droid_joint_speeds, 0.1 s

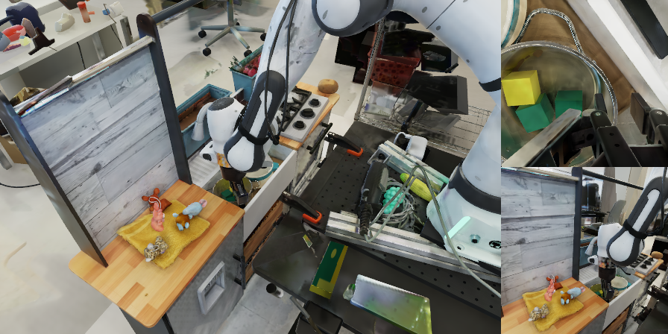R joints -1 64 8 -101 -14 156 -38, 532 87 84, -16 2 -99, -80 58 14, 31. Camera 103 625 926, 41 -57 -71, -81 -59 0

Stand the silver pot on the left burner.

[0.02, 0.00, -0.02, 0.00, 0.04, 0.00, -0.02, 0.66]
